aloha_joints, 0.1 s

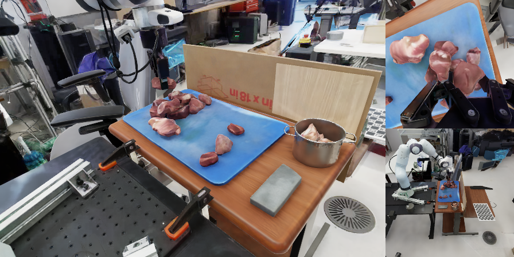R joints 24 25 0 -117 -2 141 47, 536 240 99, -3 -1 -100, 35 93 -2, 51. Camera 169 -349 358, 52 66 -54, 73 -67 -11
[0.413, 0.431, 0.007, -2.050, -0.043, 2.455, 0.814, 0.59]

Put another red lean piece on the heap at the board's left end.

[0.418, 0.482, 0.007, -2.039, -0.053, 2.523, 0.820, 0.14]
